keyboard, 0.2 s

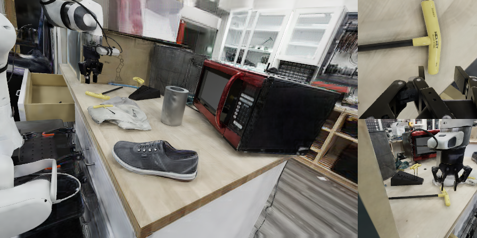R -403 231 880, 0 100 -1, -27 0 -96, 46. Camera 311, 7 37 93, 98 -19 0

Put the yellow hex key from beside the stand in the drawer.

-
